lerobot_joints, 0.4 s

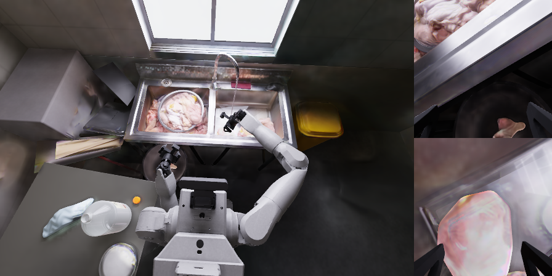R joints -80 -43 95 81 -49 -49 43, 678 -144 -76, 7 36 -93, 89 -43 -10, 78. L joints -14 -5 7 -142 -69 45 69, 446 242 -5, 80 -2 -60, -35 -83 -44, 89. Camera 44 -16 1124, 40 2 -91, 5 -100 0
{"right_j1.pos": -80.2, "right_j2.pos": -43.5, "right_j3.pos": 95.4, "right_j4.pos": 80.6, "right_j5.pos": -48.6, "right_j6.pos": -48.8, "right_j7.pos": 43.5, "right_grip.pos": 86, "left_j1.pos": -14.3, "left_j2.pos": -4.8, "left_j3.pos": 7.0, "left_j4.pos": -141.8, "left_j5.pos": -68.8, "left_j6.pos": 45.3, "left_j7.pos": 68.7, "left_grip.pos": 99}

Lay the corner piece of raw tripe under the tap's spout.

{"right_j1.pos": -80.1, "right_j2.pos": -43.6, "right_j3.pos": 95.6, "right_j4.pos": 80.4, "right_j5.pos": -48.4, "right_j6.pos": -49.3, "right_j7.pos": 43.4, "right_grip.pos": 87, "left_j1.pos": -14.3, "left_j2.pos": -4.8, "left_j3.pos": 7.0, "left_j4.pos": -141.8, "left_j5.pos": -68.8, "left_j6.pos": 45.3, "left_j7.pos": 68.7, "left_grip.pos": 99}
